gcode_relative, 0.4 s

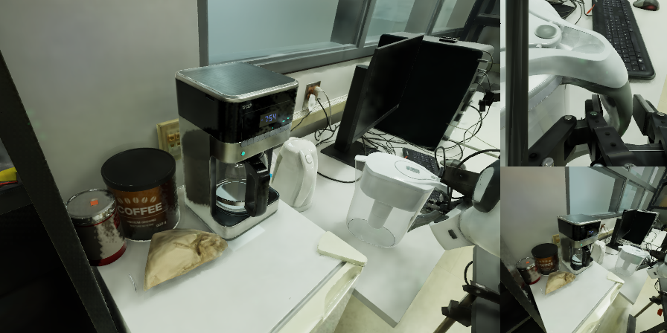R 311 -281 179, 23 -85 -48, -96 -27 0, 36. Camera 433 525 660, 46 -69 -56, -81 -59 7

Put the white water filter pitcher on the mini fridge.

G91 G1 X0.2 Y0.0 Z0.0 A0.0 B0.0 C0.0 S35.6
